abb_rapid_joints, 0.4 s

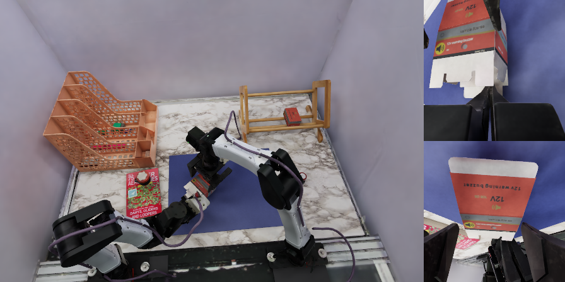R joints 42 119 97 -65 -3 89, 276 4 76, 1 9 -100, -73 -68 -6, 88. L joints -63 91 16 48 -20 12, 215 43 24, 69 -58 -44, -72 -60 -35, 0. Camera -127 -18 934, 56 -2 -83, -7 -100 -2
T_ROB_R: MoveAbsJ [41.9,118.6,97.2,-64.6,-2.8,88.7], vmax, fine, tool0;
T_ROB_R: g_MoveTo 87.5;
T_ROB_L: MoveAbsJ [-63.2,90.9,15.6,48.0,-20.2,12.4], vmax, fine, tool0;
T_ROB_L: g_MoveTo 0.0;

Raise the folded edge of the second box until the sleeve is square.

T_ROB_R: MoveAbsJ [40.0,123.8,96.4,-63.2,-5.5,86.3], vmax, fine, tool0;
T_ROB_R: g_MoveTo 70.0;
T_ROB_L: MoveAbsJ [-63.4,90.4,15.5,43.4,-20.2,12.2], vmax, fine, tool0;
